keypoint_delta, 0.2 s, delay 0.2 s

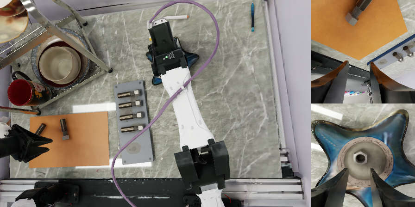R -48 649 228, -15 86 48, 93 -4 36, 39. L -479 577 -80, 20 97 15, 53 -24 81, 38. Camera 707, -14 98 10, 99 14 0

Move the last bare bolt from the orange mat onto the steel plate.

R500500500504500502496500499 L461507493468515485510495456
